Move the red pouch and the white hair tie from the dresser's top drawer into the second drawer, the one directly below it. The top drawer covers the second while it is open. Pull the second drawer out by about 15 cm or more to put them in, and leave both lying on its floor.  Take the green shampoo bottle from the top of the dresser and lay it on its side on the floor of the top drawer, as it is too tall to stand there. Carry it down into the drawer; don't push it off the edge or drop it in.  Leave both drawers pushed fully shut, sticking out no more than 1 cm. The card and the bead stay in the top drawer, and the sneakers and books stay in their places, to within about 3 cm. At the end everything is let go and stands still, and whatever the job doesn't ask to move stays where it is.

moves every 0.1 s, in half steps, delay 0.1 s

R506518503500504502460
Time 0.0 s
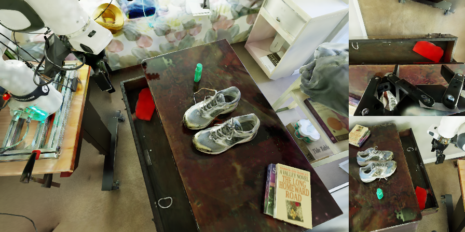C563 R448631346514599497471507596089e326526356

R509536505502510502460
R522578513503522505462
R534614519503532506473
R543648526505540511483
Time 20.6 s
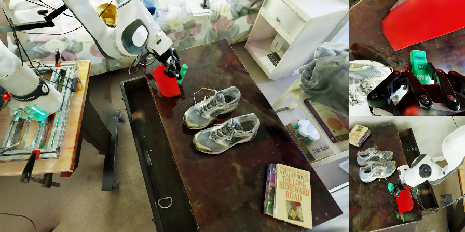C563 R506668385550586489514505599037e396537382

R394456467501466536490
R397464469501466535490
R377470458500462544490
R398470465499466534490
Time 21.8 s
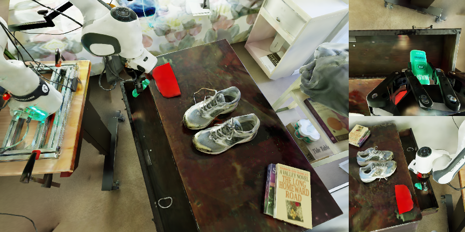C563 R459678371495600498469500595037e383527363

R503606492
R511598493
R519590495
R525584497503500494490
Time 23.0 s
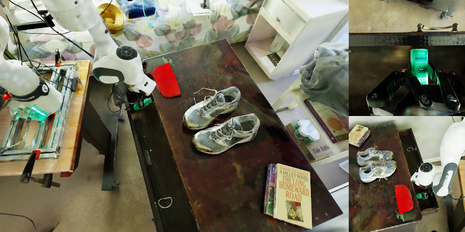C563 R458711371501600500468500595038e410545366

R536524503508500489490
R532516502505500493490
R528508500505500495490
R526506500503500494490
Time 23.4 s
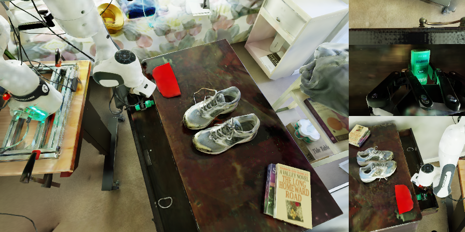C563 R459713372503600502468500595038e413547365

R526504500503500494520
R526504500503500494520
R524504499503500496521
R522502499503500496514
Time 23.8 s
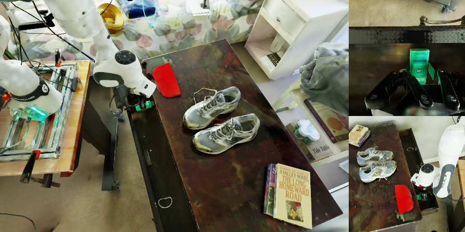C563 R460714372504600502468500595049e413548365

R518498499
R510494499
R504492501
R498492502
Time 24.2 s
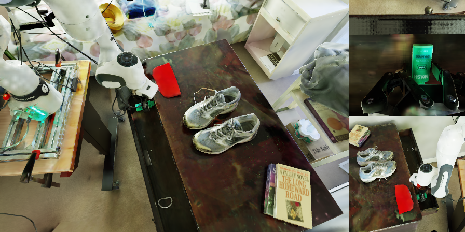C563 R463715372506600503468499595058e415549364

R496494501
R496494499
R496494499
R496494499
R496494499
R496494499
R496494499
R494496499
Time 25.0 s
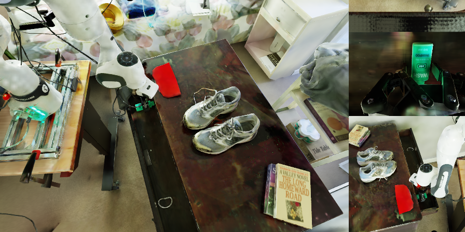C563 R463714372506600503468499595058e414549364

R494496499
R496498499
hold
hold
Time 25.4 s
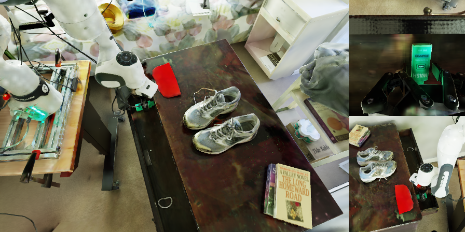C563 R462714372506600503468499595058e413548364

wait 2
R494480497
R490458497
R484428488
R479402479
R491410434497500508500
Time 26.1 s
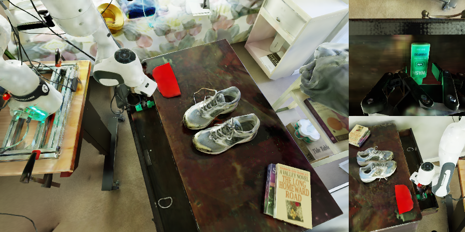C563 R461708371506600503468499595058e409544363

R505424394496498514500
R523454352496498514500
R539480326497500510500
R550500317497502506500
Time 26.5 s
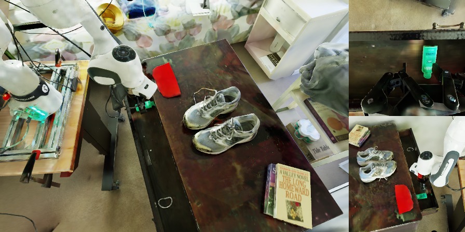C563 R463697355501600502470498595058e401537357

R554514318
R557522322497500504500
R561530325
R563534323499500504500
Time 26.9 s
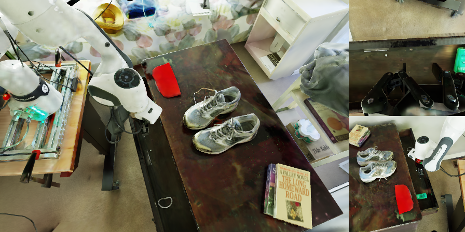C563 R468696328501600501473499596058e402539346

R563534321499500504500
R564536319499502504500
R564536317
R564538317500502502500
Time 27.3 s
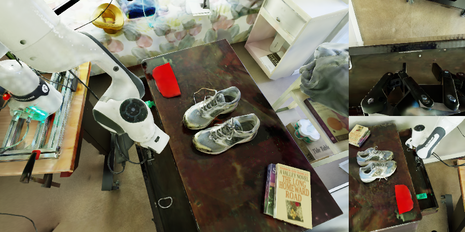C563 R475697303500600502475499597058e405545336

R566538315
R564540315499502504500e547602424
R564542315499502504500e547614424
R562554335
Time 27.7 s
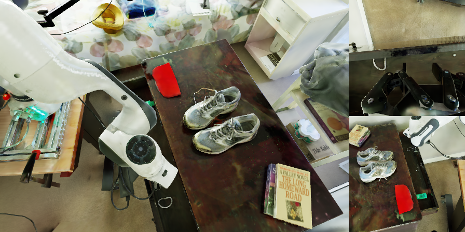C563 R482697277500600501477499597058e409555326

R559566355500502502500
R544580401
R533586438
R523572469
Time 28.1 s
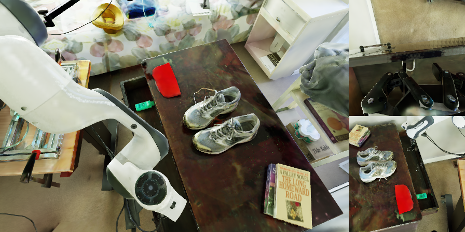C563 R487703260499600501478499598058e412565319

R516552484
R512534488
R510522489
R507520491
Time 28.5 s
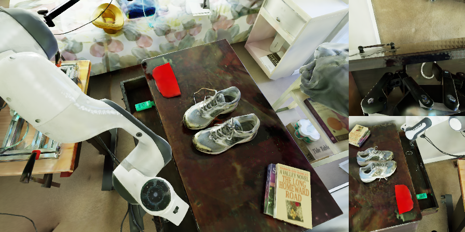C563 R489707259499600501478499598058e414571317

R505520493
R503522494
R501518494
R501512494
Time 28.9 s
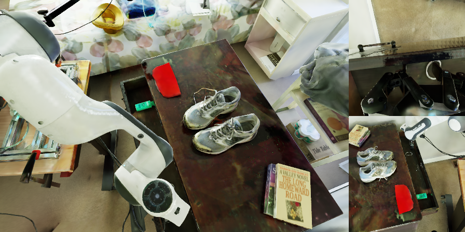C563 R489709259499600501478499597058e415572317

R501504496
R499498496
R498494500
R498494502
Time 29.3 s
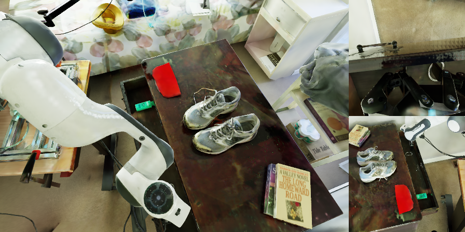C563 R490710258499600501478499597058e415574316

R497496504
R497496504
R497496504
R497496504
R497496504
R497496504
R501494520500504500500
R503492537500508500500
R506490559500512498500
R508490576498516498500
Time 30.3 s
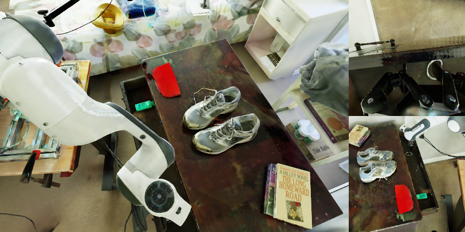C563 R491710262499600502479498598058e416573318

R506490570496518497500
R504490559494516497500
R497492534494512497500
R494494513494510497500
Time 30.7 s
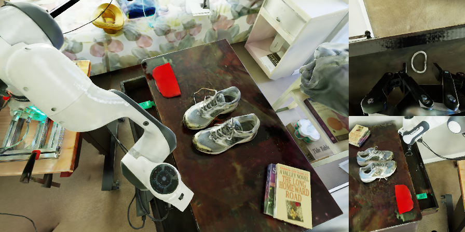C563 R493709272499600502484498599058e417570322

R492496501496508497500
R495498495496508497500
R497500495496506497500
R498500498496506497500
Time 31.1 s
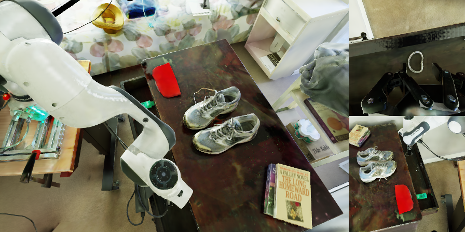C563 R492708272499600502485498599058e417568323

R498500500496504497500
hold
hold
hold
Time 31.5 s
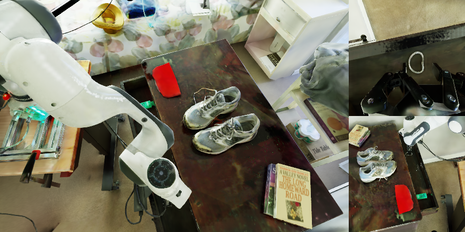C563 R492708272500600501487499599058e417568323

hold
hold
hold
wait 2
R503514496
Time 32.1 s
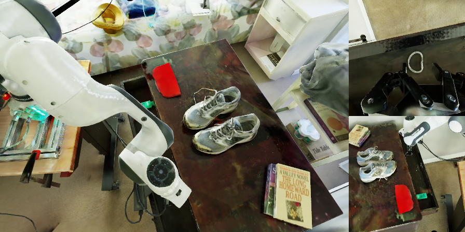C563 R492708272500600500487500599058e417568323

R505526497
R506538497
R509550495
R511550493
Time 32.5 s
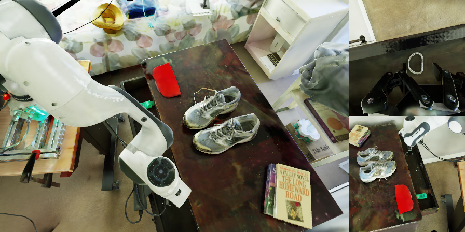C563 R491710272500600500487500599058e417569323

R513544492
R517536492
R518530490
R518524490
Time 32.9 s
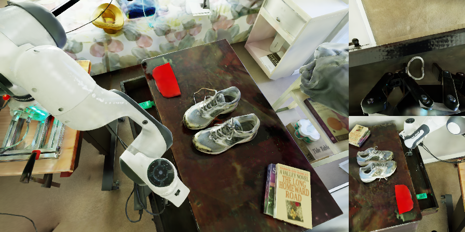C563 R490714272499600500487500599058e418571322

R518520490
R517518492
R517516492
R517516492500502498460
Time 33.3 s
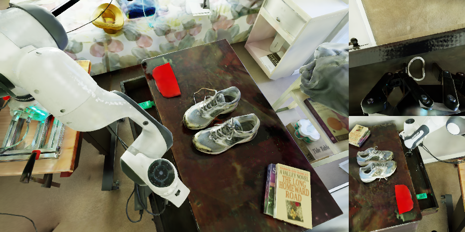C563 R491715272499600500487500599058e418572322

R517516492500502498460
R515514494500500498460
R511512495500500498460
R502514498502500500465
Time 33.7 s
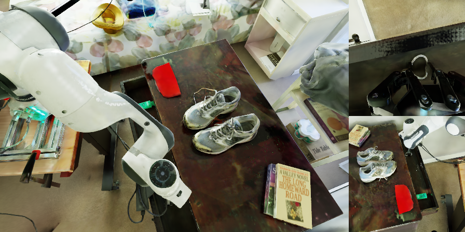C563 R493715271500600499487501599035e419573322

R498514500502500500465
R500500500500500500465
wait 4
R498478502
R498456502
R498410502
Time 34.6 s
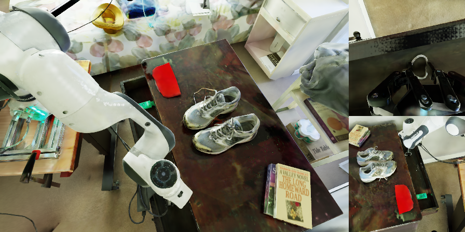C563 R494715271501600499487501599035e418572322

R495368503
R489332509
R478312513
R490320531503494506490
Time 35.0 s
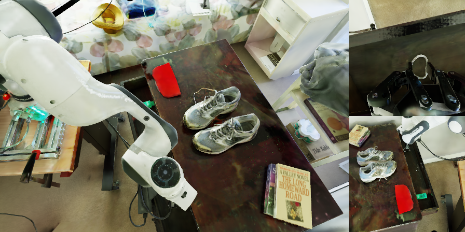C563 R498698269503600498487502599035e416565324

R506338545503488506490
R541384566503480506490
R572424579503472506490
R581466574503470506490
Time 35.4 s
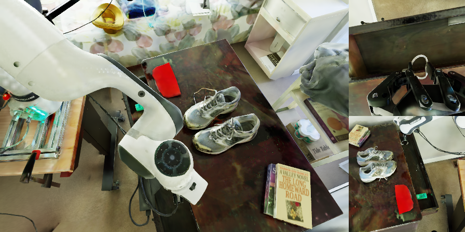C563 R503679274502600499482502598035e412556328

R578494559503470506490
R556520536503478505490
R538538517503484505490
R518544503503490505490
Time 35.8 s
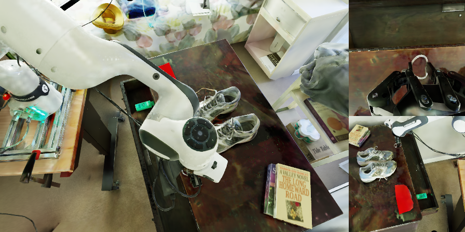C563 R515679284501600499471501596035e417561331

R508542499501492504490
R502522498502492502490
R502506498502492502490
R502492498502492500490
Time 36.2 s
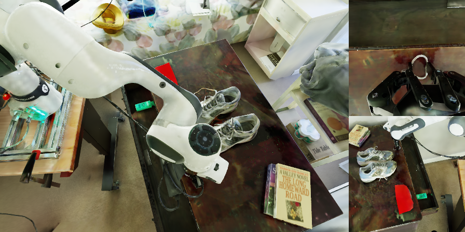C563 R516685284500600500470500596035e419566330

R500492500502494500490
R498492502502494500517
R498492502502494500517
R496492501502494500517
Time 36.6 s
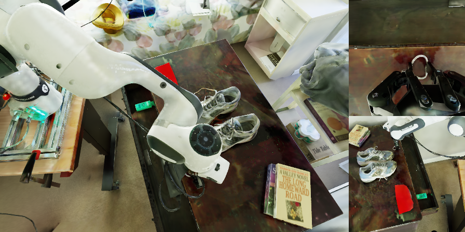C563 R516685284500600499469501595041e419566330

R496492501502496500510
R495494503
R495494503
R495494503
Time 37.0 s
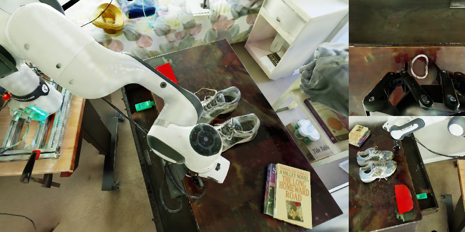C563 R516685283500600500467501594052e419566330

R495494503
R495494503
R497496504
R497498504
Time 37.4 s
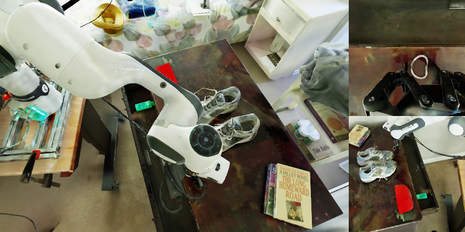C563 R516684283500600500467500594052e419566330

R497498504
R497500504
R497500504
R497502504
R497502504
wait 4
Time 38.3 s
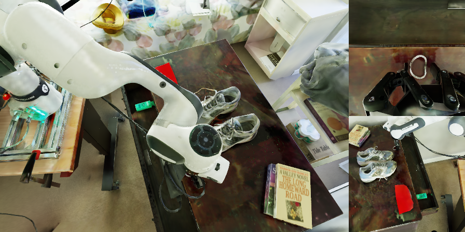C563 R516684284500600501467499595052e419565330

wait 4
R498480498
R495458495
R462444481500500500537
R428438468500500500537
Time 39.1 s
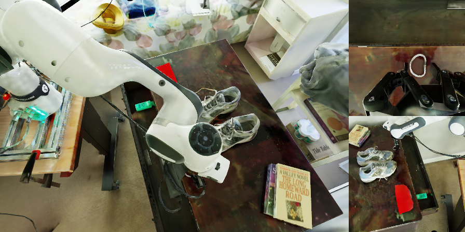C563 R516682284501600500467500595053e418563330

R378464449502500498535
R343490436503500496525
R324514429503500494515
R316526428501502492505
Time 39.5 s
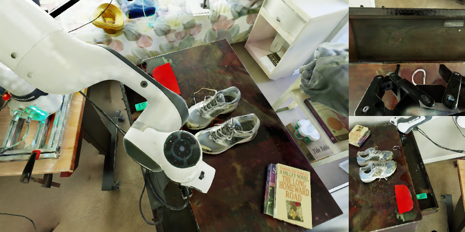C563 R498677274502600502467499594089e409553327

R323534435501500492500
R335540438499500492500
R379564457499500490500
R421588471502500486500
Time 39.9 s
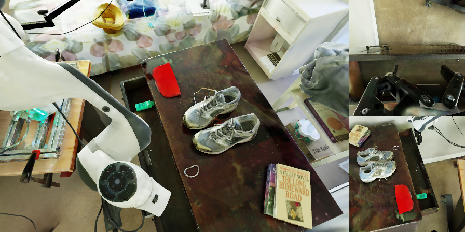C563 R472684263505600504468498595089e400548323

R469608490502498486500
R503620496502498486500
R521608497500498488500
R527590492499500490500
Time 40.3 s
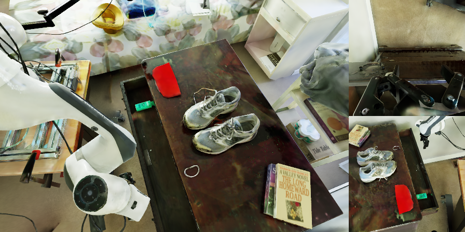C563 R465698264510599506467498595089e399550317

R528558488499500494500
R527530482
R527514478
R527506478
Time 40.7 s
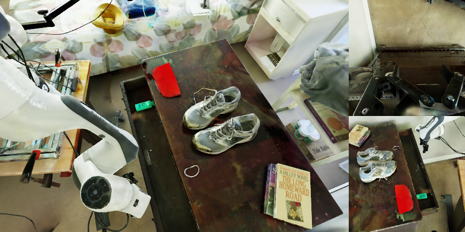C563 R465705265511599506467498594089e401555314

R525508479
R523510481
R518510484
R512512488
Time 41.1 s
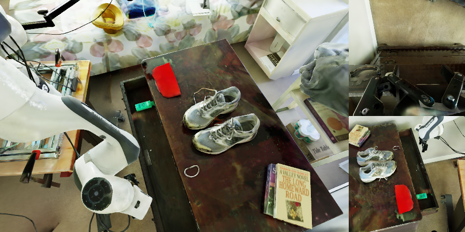C563 R468705263512599505467499595089e401556314

R507508493
R503504496
hold
hold
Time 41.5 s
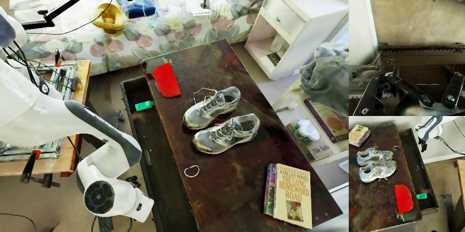C563 R469706262513599505467499595089e402558313

R500496502
R498496502
R498496502
R498496502
R498496502
R498496502
R498496502
R509496507
R521494511
R534494515501500496500
R542496518501500494500
R561502523501500482500
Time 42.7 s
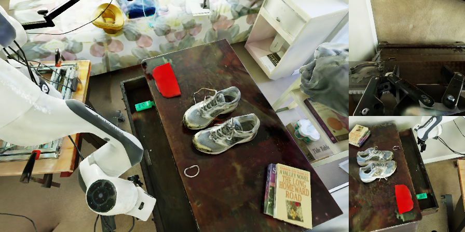C563 R472705264515599506467500594089e402558312

R575508525500500472500
R599512532502498460500
R614514538502498454500
R619514541503496452500
